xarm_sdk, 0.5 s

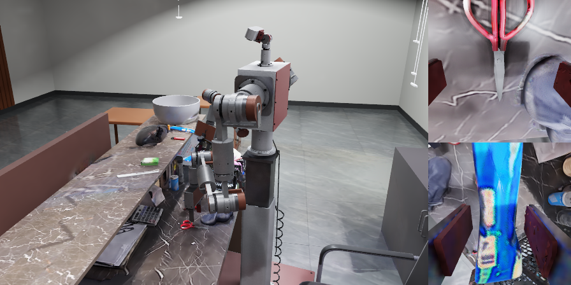R 341 -63 302, 19 21 -96, 91 -41 9, 42. L 270 188 73, -1 1 -100, 5 -100 -1, 84. Camera -429 1654 1043, 36 -87 -34, -93 -38 0
right.set_servo_cartesian([340.9, -62.7, 302.4, 174.7, -15.7, 66.9])
right.set_gripper_position(424)
left.set_servo_cartesian([270.4, 188.4, 73.2, -179.7, 0.6, 2.7])
left.set_gripper_position(846)

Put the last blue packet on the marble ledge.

right.set_servo_cartesian([342.0, -60.3, 382.3, 174.8, -15.9, 69.0])
right.set_gripper_position(360)
left.set_servo_cartesian([271.5, 186.6, 74.4, -179.8, 0.4, 2.5])
left.set_gripper_position(848)
